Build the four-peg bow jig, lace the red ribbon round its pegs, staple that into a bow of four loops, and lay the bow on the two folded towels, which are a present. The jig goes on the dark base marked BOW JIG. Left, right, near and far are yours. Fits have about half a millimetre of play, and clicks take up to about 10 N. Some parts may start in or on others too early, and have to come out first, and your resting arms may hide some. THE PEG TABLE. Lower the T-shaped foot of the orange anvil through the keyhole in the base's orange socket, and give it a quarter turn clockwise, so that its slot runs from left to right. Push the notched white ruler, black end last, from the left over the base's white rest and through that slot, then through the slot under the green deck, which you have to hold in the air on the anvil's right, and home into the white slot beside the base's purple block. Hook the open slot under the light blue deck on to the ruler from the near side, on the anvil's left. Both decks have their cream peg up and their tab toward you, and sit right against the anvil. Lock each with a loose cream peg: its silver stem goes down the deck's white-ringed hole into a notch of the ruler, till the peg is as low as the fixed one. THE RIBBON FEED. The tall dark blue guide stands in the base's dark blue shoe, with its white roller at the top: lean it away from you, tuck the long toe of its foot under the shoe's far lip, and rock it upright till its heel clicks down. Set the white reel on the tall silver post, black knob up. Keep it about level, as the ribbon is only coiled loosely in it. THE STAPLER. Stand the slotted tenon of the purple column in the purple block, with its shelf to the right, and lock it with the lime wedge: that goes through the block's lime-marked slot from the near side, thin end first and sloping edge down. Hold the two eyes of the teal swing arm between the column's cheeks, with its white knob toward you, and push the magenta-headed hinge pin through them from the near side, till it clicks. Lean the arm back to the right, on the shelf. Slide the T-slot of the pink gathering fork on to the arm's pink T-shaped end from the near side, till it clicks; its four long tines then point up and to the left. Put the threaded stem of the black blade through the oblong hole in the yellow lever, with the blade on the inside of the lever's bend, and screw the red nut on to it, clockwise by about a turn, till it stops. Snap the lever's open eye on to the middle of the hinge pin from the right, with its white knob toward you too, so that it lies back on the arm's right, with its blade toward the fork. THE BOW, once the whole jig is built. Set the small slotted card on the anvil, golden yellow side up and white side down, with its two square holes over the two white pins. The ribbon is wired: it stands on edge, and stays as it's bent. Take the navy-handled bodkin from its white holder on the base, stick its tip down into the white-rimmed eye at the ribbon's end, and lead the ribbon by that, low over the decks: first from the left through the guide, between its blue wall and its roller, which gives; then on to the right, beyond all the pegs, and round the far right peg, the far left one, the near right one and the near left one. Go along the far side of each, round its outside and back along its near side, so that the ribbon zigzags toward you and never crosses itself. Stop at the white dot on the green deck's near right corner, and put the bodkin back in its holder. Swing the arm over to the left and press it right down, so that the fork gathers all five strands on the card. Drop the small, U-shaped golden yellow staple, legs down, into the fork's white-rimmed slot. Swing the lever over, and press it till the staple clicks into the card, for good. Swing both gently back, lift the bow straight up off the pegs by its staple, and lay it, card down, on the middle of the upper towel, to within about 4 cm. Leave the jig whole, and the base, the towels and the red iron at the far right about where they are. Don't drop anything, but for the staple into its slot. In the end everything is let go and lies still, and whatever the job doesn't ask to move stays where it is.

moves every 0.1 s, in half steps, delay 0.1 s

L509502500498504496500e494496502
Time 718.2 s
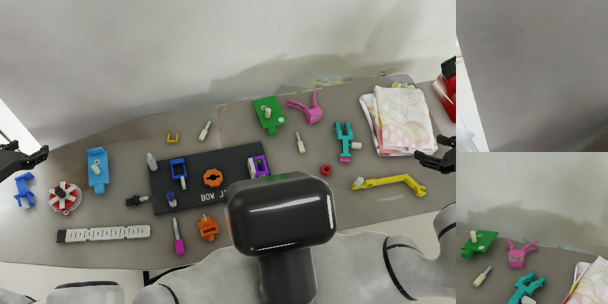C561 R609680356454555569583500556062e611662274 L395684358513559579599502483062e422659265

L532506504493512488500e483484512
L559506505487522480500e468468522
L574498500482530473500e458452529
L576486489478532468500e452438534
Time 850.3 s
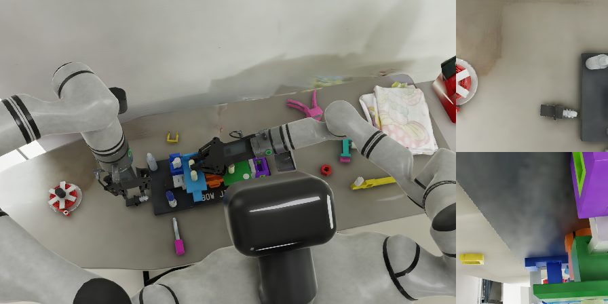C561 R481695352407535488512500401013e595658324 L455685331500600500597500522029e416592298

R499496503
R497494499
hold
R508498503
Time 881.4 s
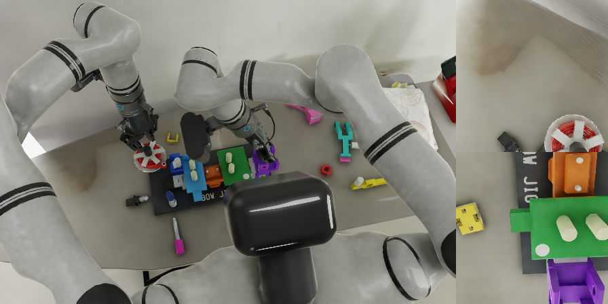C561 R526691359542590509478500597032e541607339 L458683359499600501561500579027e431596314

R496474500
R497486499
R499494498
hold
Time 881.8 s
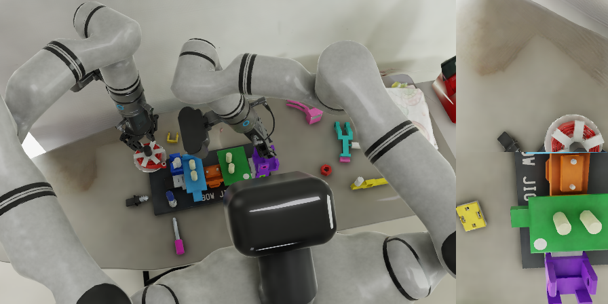C561 R526687359542590509478500598027e541605338 L458683359499600501561500579027e431596314

hold
Re501498502
R500500500501504502500e506498504
R501502497502508506500e514498507
R501504497503514507500e523498514
R503506497502518510500e529498516
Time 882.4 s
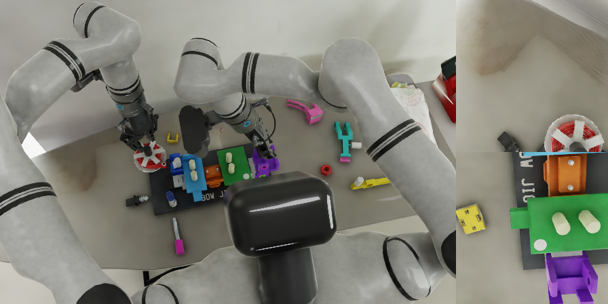C561 R526687358541591509482499598027e543604340 L458683359499600501561500579027e431596314

R505506496503522512500e537496519
R507506495504526514500e544496522
R508506492503530516500e549496522
R511504491503534516500e556496524
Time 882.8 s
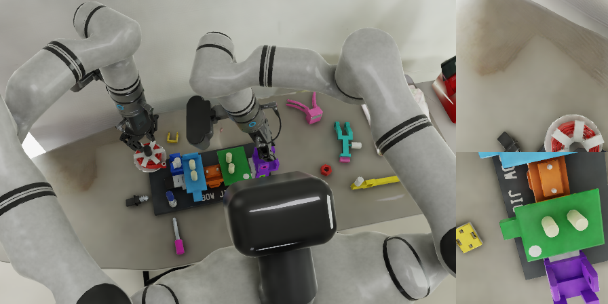C561 R526688357535594506496495600027e548604342 L458683359499600501561500579027e431596314

R513502490505536515500e559498520
R516502487503538516500e563498519
R520502485503540516500e569496518
R524500485503544516500e572496515
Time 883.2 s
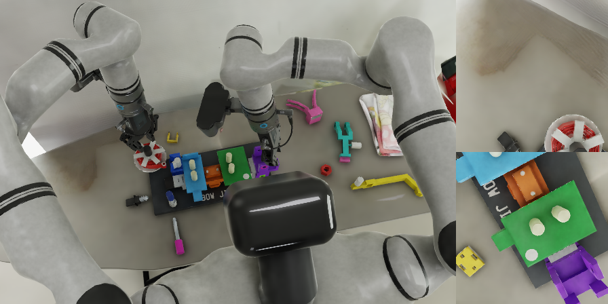C561 R529688354523597500526494596027e561603347 L458683359499600501561500579027e431596314

R526498480503544516500e574498509
R530498478502546514500e574498505
R534498477500546511500e572496501
R536496473500546511500e570496496
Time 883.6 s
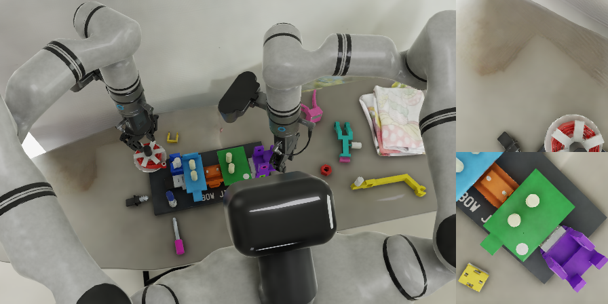C561 R534688349513599496556496583027e576603348 L458683359499600501561500579027e431596314

R537496471501546508500e571496493
R540498467501546506500e567496488
R539498465501542506500e565494485
R543500464498540505500e565494483
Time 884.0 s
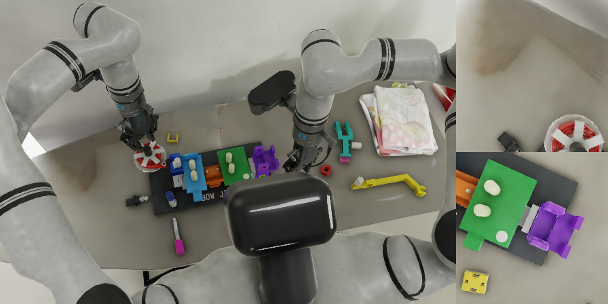C561 R542687342506600494580499560027e589602347 L458683359499600501561500579027e431596314

R543500464497540503500e559492481
R541500463498538501500e550492480
R539500464500534500500e544492481
R535502465497530499500e540494481
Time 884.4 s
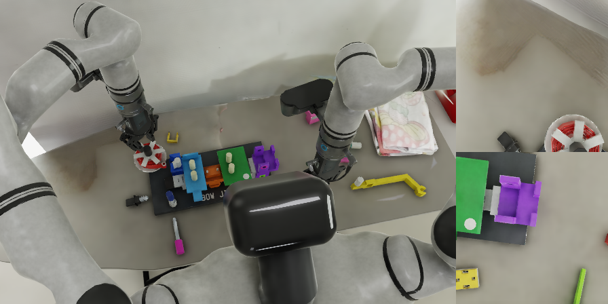C561 R549687335502600492592501539027e599600344 L458683359499600501561500579027e431596314

R532502469497526499500e535494480
R527500473499524498500e530494483
R523500477499518498500e524494485
R514502483498512501500e517496488
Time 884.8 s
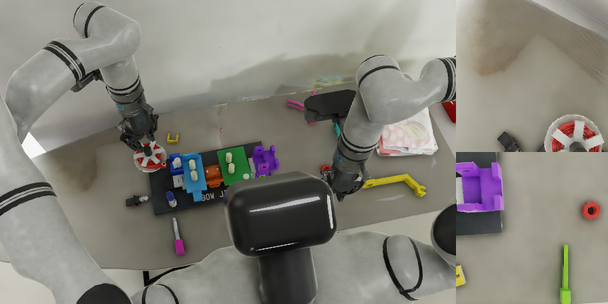C561 R556687329502600491598500520027e606599340 L458683359499600501561500579027e431596314

R509502490498508501500e512498493
R505500496e506500498
hold
hold
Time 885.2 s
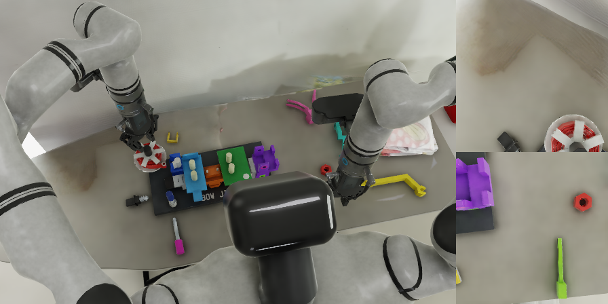C561 R558687327501600490599500515027e609598339 L458683359499600501561500579027e431596314

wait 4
R499512498
R501524497
R499530494
R498530494
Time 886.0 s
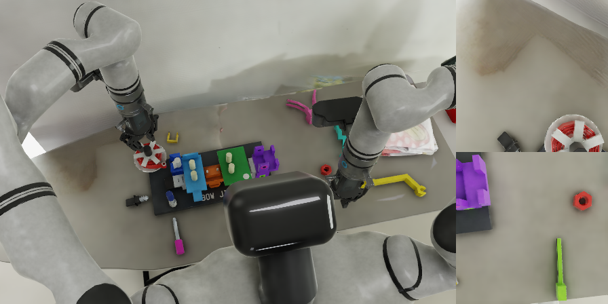C561 R558690326502600490599500514027e609600339 L458683359499600501561500579027e431596314

R498530494
R498532494
R498532494
R497518497
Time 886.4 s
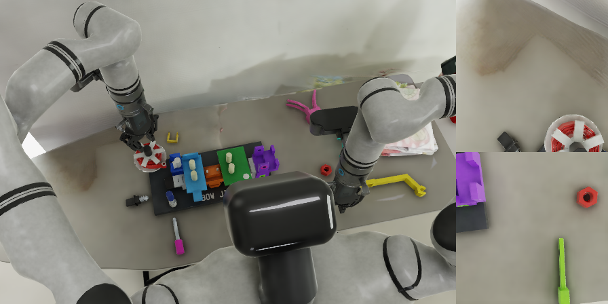C561 R558696326502600490599500514027e609605340 L458683359499600501561500579027e431596314

R498518496
R498526496
R498530494
R498528494
